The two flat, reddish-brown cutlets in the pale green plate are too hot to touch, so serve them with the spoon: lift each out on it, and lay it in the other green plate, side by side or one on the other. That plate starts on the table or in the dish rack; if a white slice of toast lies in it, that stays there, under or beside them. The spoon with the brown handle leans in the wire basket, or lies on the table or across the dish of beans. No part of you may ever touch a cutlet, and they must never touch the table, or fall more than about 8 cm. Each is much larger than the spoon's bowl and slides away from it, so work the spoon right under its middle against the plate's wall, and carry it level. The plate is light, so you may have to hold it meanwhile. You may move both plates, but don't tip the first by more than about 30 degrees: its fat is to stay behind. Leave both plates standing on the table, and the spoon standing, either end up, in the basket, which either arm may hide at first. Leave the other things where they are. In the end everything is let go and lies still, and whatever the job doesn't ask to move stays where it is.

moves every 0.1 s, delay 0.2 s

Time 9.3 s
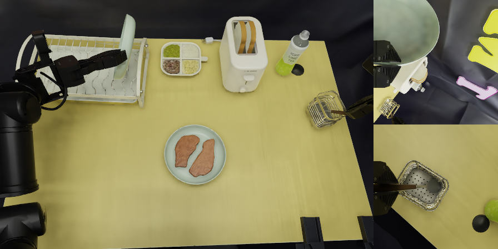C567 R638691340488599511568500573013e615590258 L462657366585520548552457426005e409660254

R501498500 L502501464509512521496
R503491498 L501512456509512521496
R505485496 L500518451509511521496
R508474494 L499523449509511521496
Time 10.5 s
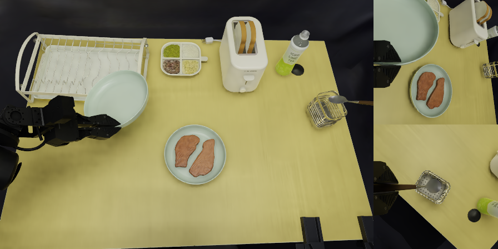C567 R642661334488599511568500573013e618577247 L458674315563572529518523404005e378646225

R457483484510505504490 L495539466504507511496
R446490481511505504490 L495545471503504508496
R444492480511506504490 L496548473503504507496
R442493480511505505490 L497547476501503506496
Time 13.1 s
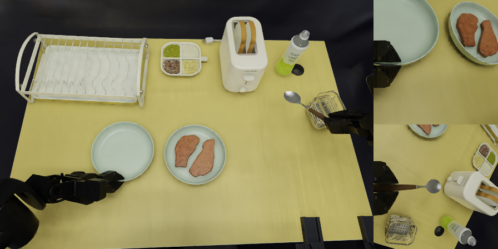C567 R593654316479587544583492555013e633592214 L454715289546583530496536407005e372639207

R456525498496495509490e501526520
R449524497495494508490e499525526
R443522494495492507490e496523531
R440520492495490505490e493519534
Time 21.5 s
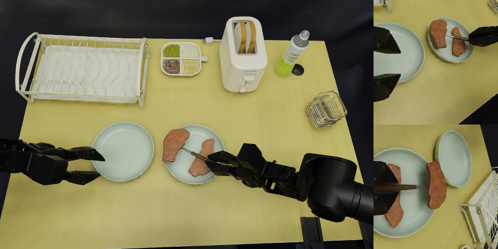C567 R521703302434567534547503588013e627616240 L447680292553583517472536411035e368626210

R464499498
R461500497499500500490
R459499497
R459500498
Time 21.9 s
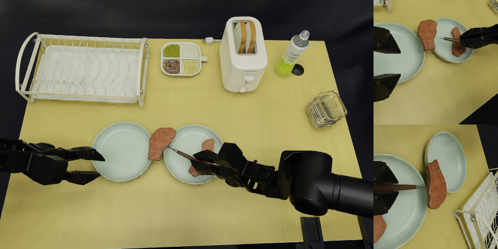C567 R508702303435567535549503587013e621619250 L447680292553583517472536411035e368626210

R460500498500500501490
R460500498
R463500498499500500490
R466500499
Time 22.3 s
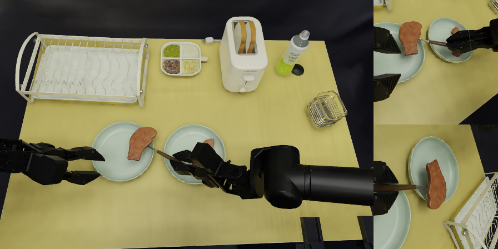C567 R493702302435567535549503587013e612623261 L447680292553583517472536411035e368626210

R471500500
R475501499500501500490
R481501499
R483501498
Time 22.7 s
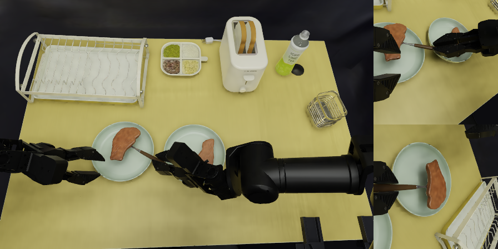C567 R481702303435568536550503586013e602625269 L447680292553583517472536411035e368626210

R489501500
R492500500
R497501500
R498501499
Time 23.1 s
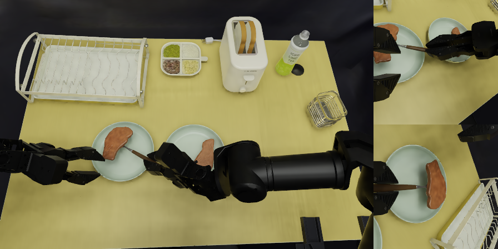C567 R476702302435568535550503586013e598627271 L447680292553583517472536411035e368626210

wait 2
R499502499
R499503499499500499490
R498505499498500496490
R497505499497500495490
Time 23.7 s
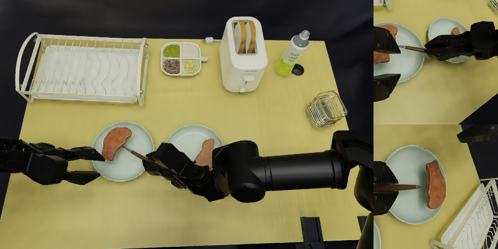C567 R476702302436568535550503586013e596627272 L447680292553583517472536411035e368626210

R494501501497499493490
R495500502497500491490
R493494504496500490490
R493492503495499490490
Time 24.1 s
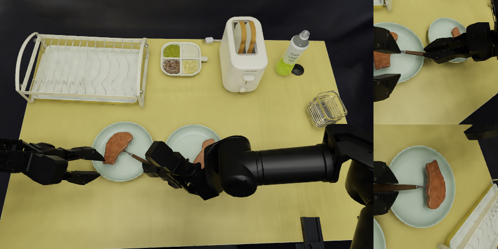C567 R475705301442575531551503586013e592625275 L447680292553583517472536411035e368626210

R494485506495499489490
R497483504494500488490
R500480504495500488490
R502479503495500488490
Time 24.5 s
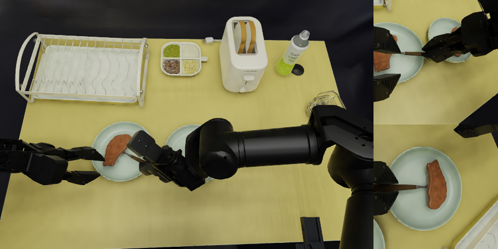C567 R474702300455586523551503586013e581618281 L447680292553583517472536411035e368626210

R505477501495500489490
R507476500496499491490
R511476502498498493490
R512476504499497495490
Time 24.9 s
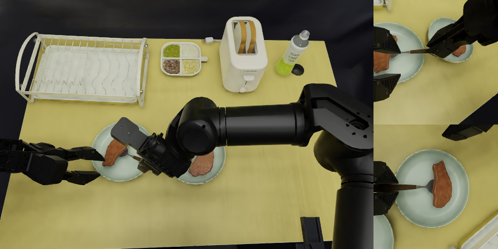C567 R476693299472595513551503586013e571606285 L447680292553583517472536411035e368626210

R516478509500492496490
R520481512500489497490
R524486519501487498490
R524491521501485499490
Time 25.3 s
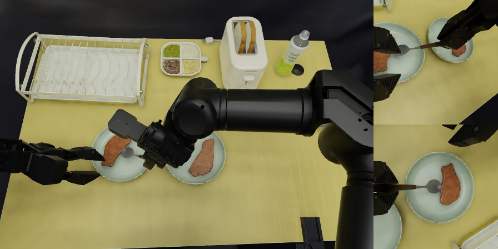C567 R483686300477597509541501591013e571599285 L447680292553583517472536411035e368626210

R522495520501485499490
R519497517501486499490
R518499514500486499490
R518499514500486499490e512487495
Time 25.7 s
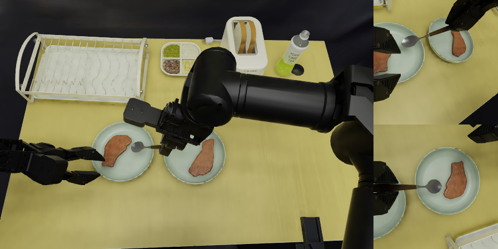C567 R491683308477597506522500598013e575597284 L447680292553583517472536411035e368626210

R519499516501485498490e513482494
R522499520502484497490
R523500521501482498490
R524500523501481498490
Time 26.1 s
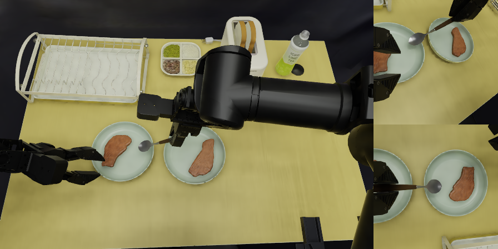C567 R498683315478598500497499600013e581593282 L447680292553583517472536411035e368626210

R526500525501479497490
R525499527501477497490
R525500529502476497490
R524500529502476497490
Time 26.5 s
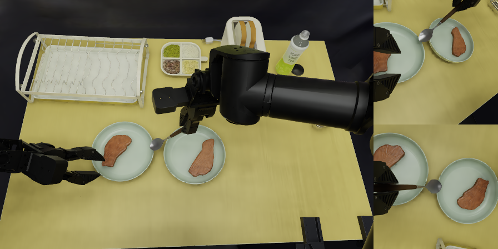C567 R506682324481598494464499593013e584590280 L447680292553583517472536411035e368626210

R522501527501477497490
R519502525500477498490
R517503522500477498490
R516502522501477498490
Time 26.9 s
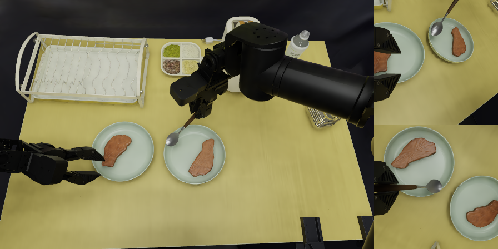C567 R514681334487599490433499574013e583593281 L447680292553583517472536411035e368626210

R512502519501477498490
R510502518501478498490
R508502514501482498490
R507502511500485498490
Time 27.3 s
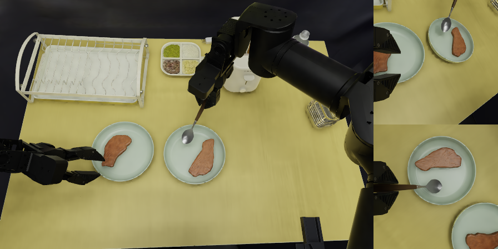C567 R520681342494599488412500547013e574599284 L447680292553583517472536411035e368626210

R504502507500490499490
R501503505500494500490
R502501502500497500490
hold
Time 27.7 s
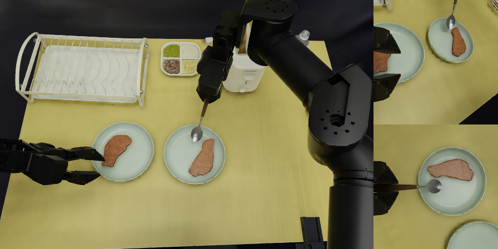C567 R522682345498599488405502531013e564605286 L447680292553583517472536411035e368626210

hold
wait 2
R501503500501501499490
R502506499
R505510498502502499490
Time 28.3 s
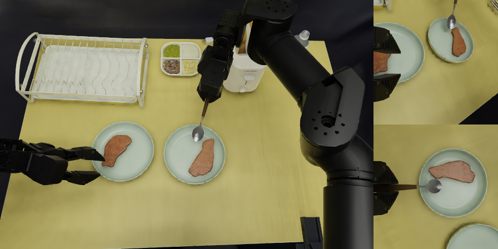C567 R522683345497599489405501532013e564606286 L447680292553583517472536411035e368626210

R507514498502503499490
R513510495500505499490
R516506494500507500490
R520502493500509500490
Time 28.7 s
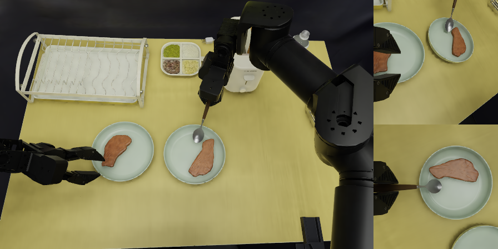C567 R524687344498600490407502536013e571604285 L447680292553583517472536411035e368626210

R522499491500509499490
R521498490501509499490
R520497489501510500490
R519497487501509499490
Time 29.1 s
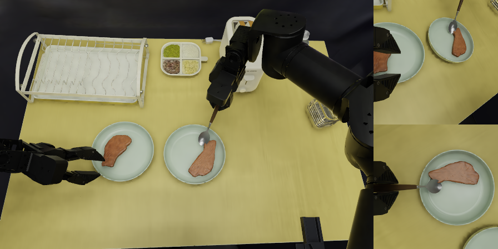C567 R532688341497600491413502549013e582600282 L447680292553583517472536411035e368626210

R518497486501509499490
R515498484501509499490
R514498482501509499490
R511497480501508499490
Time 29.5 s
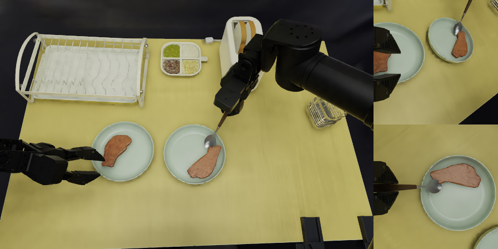C567 R539687336497600493421502561013e594595277 L447680292553583517472536411035e368626210

R509497479501509499490
R507497479502509499490
R505497478501509499490
R503497477501509499490
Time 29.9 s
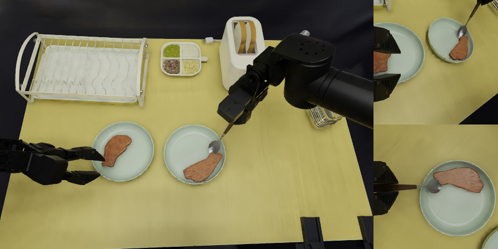C567 R543687328498600496430502571013e602592271 L447680292553583517472536411035e368626210

R502498477501509499490
R499498476501509499490
R498498477501509499490
R495498477501509498490
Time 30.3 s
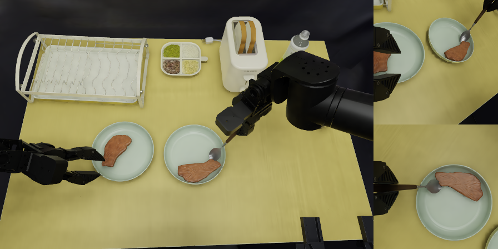C567 R544686321499600497439501579013e607590267 L447680292553583517472536411035e368626210

R494498478501510498490
R491497478501509499490
R489497480501509499490
R487497481501510498490
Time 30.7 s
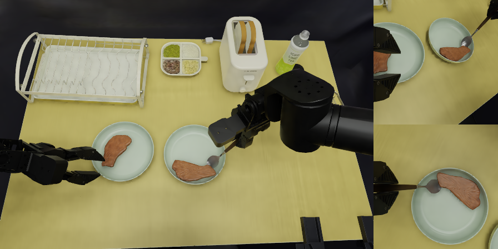C567 R543686312500600498452502588013e608589265 L447680292553583517472536411035e368626210

R485497482501510498490
R482499482500510499490
R481500484500511500490
R480500486500511500490
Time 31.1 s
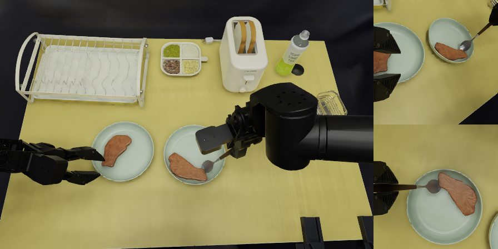C567 R538685304503600500470501595013e603589269 L447680292553583517472536411035e368626210

R480499488500512500490
R479499492499511500490e477508516
R480499495499511501490e477506515
R490498502500509502490
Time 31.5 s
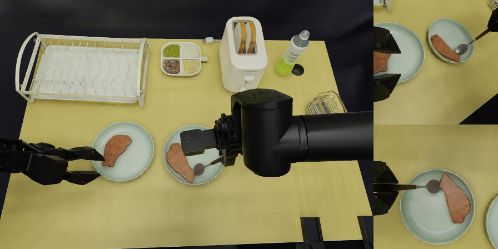C567 R531685299503600499487502599013e597592274 L447680292553583517472536411035e368626210

R499498506500507503490
R512501515500504507490
R521504521499502510490e537491474
R529508523499502511490e540495470
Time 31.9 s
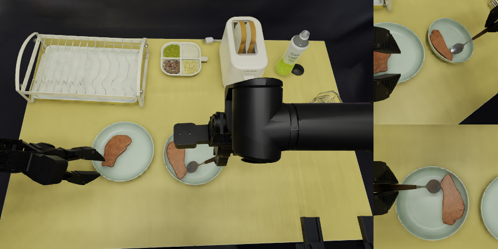C567 R529684302497600499496501600013e598594273 L447680292553583517472536411035e368626210

R529509525500501511490
R522508518500501508490
R515506511499501505490
R505502504
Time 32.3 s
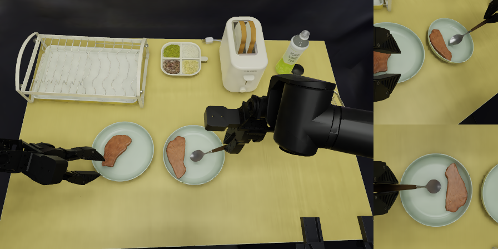C567 R539687311482598498497501600013e610594265 L447680292553583517472536411035e368626210

R503502502
hold
hold
R498501499
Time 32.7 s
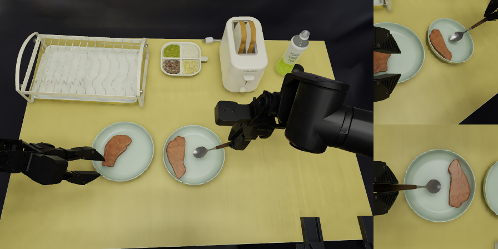C567 R540688312480598498497502600013e612595263 L447680292553583517472536411035e368626210

R495502499
R490505499500501501490
R487506499
R488508498500501502490
R488509499
R492512500499500504490
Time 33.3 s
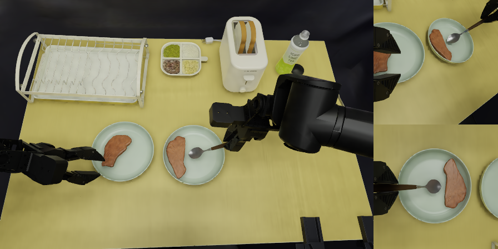C567 R536690312479598498498501600013e611596264 L447680292553583517472536411035e368626210

R494513500499499506490
R501515500499500509490
R502515499499501510490
R505516499499501511490
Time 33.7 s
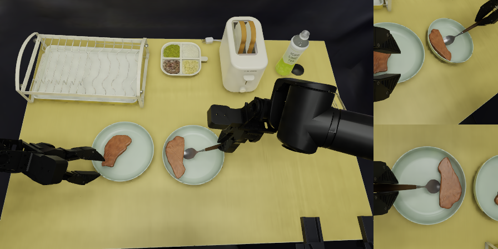C567 R532694312470595498496501600013e613600263 L447680292553583517472536411035e368626210

R503516499499500512490
R503517498498501512490
R502517499499501512490
R502513499499501508490
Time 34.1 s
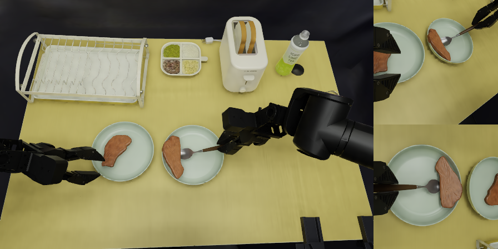C567 R533699312456590497497501600013e618605258 L447680292553583517472536411035e368626210

R503510498499501505490
R500504499
R501502499
hold
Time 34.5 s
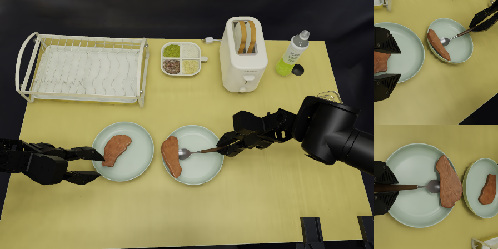C567 R533703312446584497497502600013e620610254 L447680292553583517472536411035e368626210

hold
R498502500500500501490
R496503499500500502490
R492505498499500505490
R489507497499500507490
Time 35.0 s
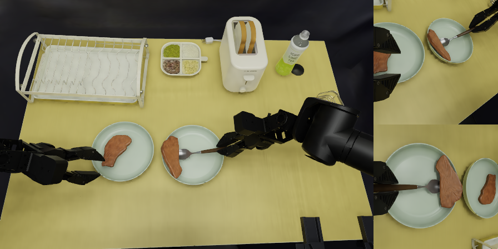C567 R533704312445584497497502600013e620611254 L447680292553583517472536411035e368626210

R489509497499500508490
R490510497499500509490
R494510498500500510490
R497509499499500510490
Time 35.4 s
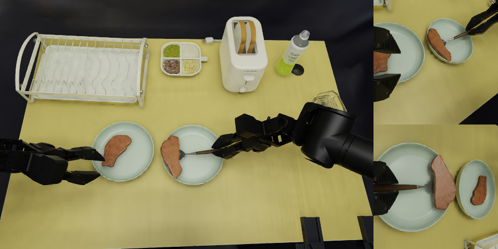C567 R528706311436577496497502600013e620614254 L447680292553583517472536411035e368626210

R500507499499500508490
R500505499499500506490
R500500499500500504490
R501496500
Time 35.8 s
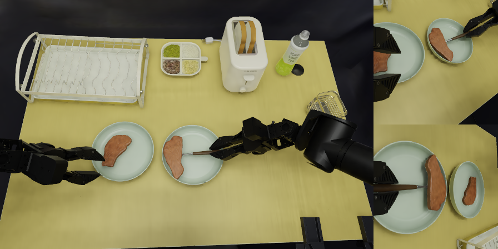C567 R527709311427568496496502600013e620617253 L447680292553583517472536411035e368626210

R503489500500500502490
R504485500500500503490
R503485502
R501489502
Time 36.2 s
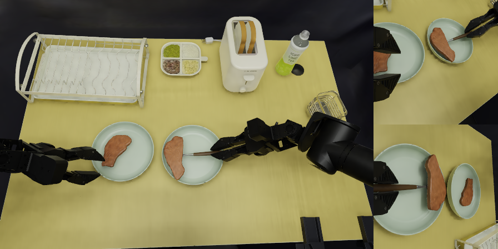C567 R529706310425566496497503600013e621618252 L447680292553583517472536411035e368626210

R500493501
R500497501
hold
hold
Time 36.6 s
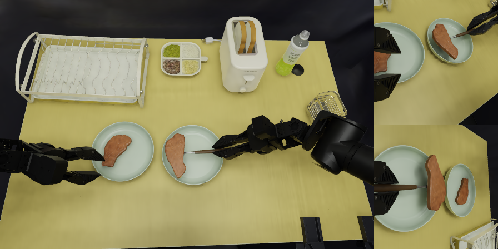C567 R529704311425566496497502600013e622617251 L447680292553583517472536411035e368626210

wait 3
R498499500500501501490
R496499499
R492499496500502500490
R490500495499504500490
R485499493499505500490
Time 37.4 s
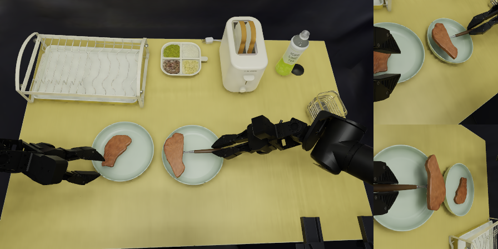C567 R527703310424565498498502600013e622617250 L447680292553583517472536411035e368626210

R483499492500506500490
R477498489500507500490
R475499488500508500490
R470498486500509501490
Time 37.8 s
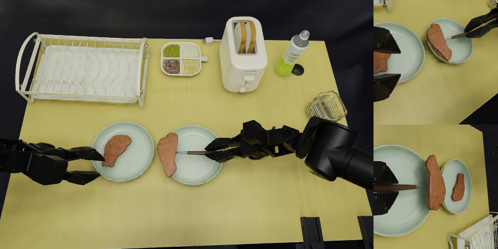C567 R521703308425566505508502600013e622617250 L447680292553583517472536411035e368626210

R468499485499510501490
R466500482498509500490
R466499483499508500490
R468498484500508500490
